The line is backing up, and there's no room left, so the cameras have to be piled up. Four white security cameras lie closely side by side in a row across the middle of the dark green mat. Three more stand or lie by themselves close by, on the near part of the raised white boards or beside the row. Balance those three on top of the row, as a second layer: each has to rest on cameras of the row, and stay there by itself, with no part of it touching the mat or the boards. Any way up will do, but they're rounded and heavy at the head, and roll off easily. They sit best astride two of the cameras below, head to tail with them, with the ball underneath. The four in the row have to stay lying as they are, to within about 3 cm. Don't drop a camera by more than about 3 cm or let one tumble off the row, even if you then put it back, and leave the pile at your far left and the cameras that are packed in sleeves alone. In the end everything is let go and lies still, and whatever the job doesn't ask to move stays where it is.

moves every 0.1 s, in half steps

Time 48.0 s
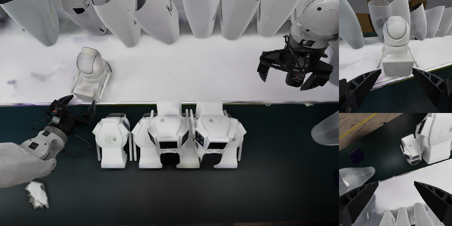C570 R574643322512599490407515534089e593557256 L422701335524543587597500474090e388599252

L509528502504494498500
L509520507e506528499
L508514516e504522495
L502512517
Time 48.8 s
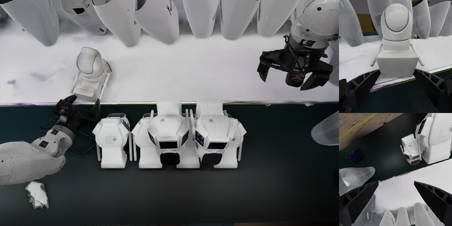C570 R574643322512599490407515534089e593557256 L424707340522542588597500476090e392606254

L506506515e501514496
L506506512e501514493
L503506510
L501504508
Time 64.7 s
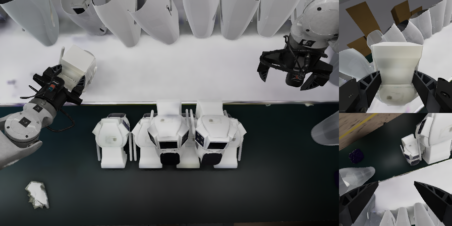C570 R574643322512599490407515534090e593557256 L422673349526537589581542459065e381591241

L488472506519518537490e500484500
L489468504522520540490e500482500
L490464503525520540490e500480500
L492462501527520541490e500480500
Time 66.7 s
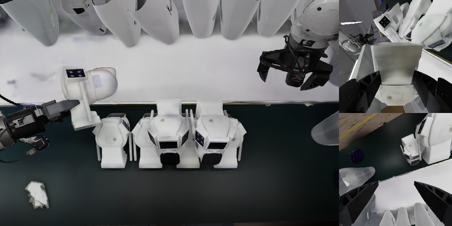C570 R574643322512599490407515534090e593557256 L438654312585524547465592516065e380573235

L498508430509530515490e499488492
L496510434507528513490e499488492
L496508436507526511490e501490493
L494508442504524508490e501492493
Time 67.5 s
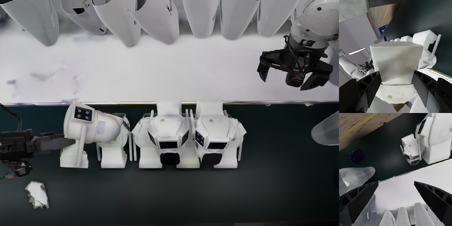C570 R574643322512599490407515534090e593557256 L436659287592536517460585534065e380569232

L497500485e501498498
L498500493e500498500
hold
hold
hold
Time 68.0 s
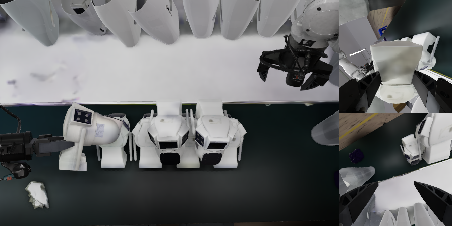C570 R574643322512599490407515534090e593557256 L435659286592536516460585535065e380569232

hold
hold
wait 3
L500498500503504502490e502496504
L506496502509512507490e505492509
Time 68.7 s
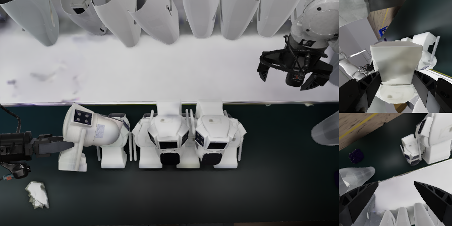C570 R574643322512599490407515534090e593557256 L436659286592537515460584538065e380569233

L511490506520524510490e511488519
L518486509529536515490e515484527
L524486508537548518490e521480534
L530484510545560520490e525478542
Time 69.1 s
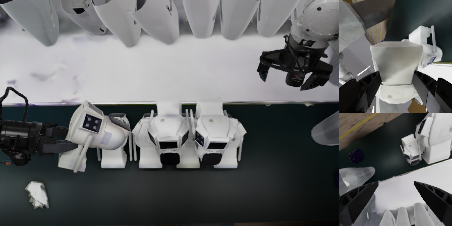C570 R574643322512599490407515534090e593557256 L440656287589546497468567567065e384565238

L534484508548568520490e533476548
L537486508549576518490e538476552
L538490507551584516490e543480556
L538492509550590514490e549482558
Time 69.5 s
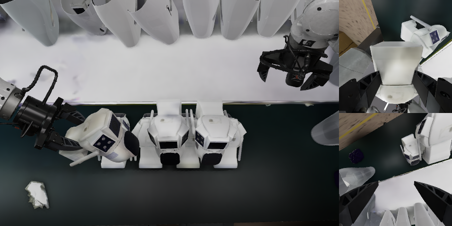C570 R574643322512599490407515534090e593557256 L446654287575560473503538592065e390561247

L537496511549594512490e553486559
L537498518545596510490e556490556
L538498522542594507490e557494554
L541500529539592505490e558498550
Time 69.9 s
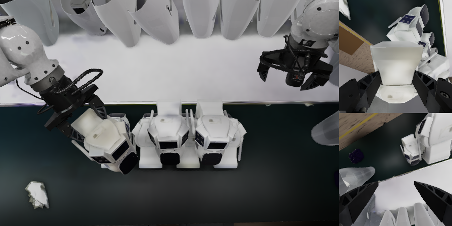C570 R574643322512599490407515534090e593557256 L453653291538580453570508570065e402559260

L541498532535588504490e556502546
L545498537532580504490e554504542
L545496540528570504490e549506535
L543496536522560502490e545508530
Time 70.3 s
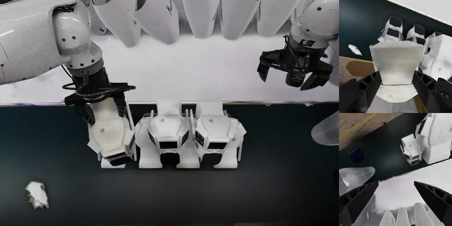C570 R574643322512599490407515534090e593557256 L460653298509590458598501522065e413560267

L538496532517548501490e536506523
L532496524514536501490e526506515
L521496516508520499490e514504508
L511498506503506500490e505502504
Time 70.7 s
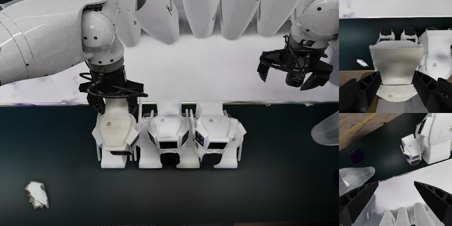C570 R574643322512599490407515534090e593557256 L465652302499594465600501500065e417561270

L502500504
hold
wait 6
L504512498497500498490
L507524498492502497490
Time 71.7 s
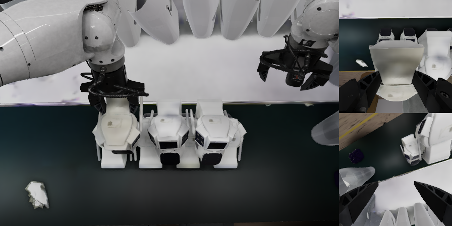C570 R574643322512599490407515534090e593557256 L466653302500593464600500500065e418561271

L506530495490502500490
L504518495493502499490e524498508
L502520497e521494506
L504522501
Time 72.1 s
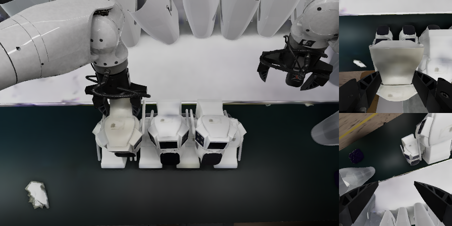C570 R574643322512599490407515534090e593557256 L467657302501592460600498499065e421563273

L504528498
L505524496
L504518498
L505516506
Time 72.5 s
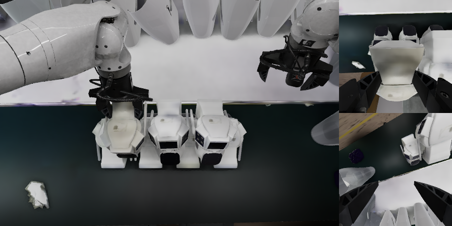C570 R574643322512599490407515534090e593557256 L468662302501592460600499499065e423565274

L503516512
L503512510
L502512507
L501514508
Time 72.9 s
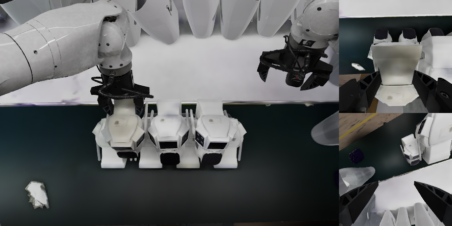C570 R574643322512599490407515534090e593557256 L468664305501592461600499499065e424567276

L501516508
L499516507
L499514504
L499514504
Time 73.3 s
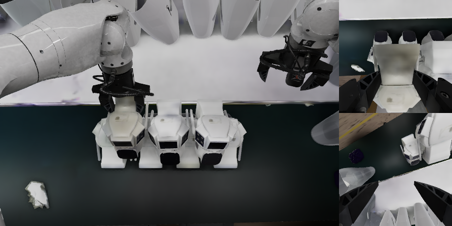C570 R574643322512599490407515534090e593557256 L468666307501592461600498499065e426569277

L500514503
L500512500
L498510499
L499510502
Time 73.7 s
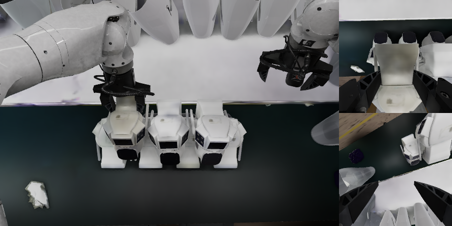C570 R574643322512599490407515534090e593557256 L468667308501592461600498499065e427571277

L499510502
L497512500
L497512500
L497510500
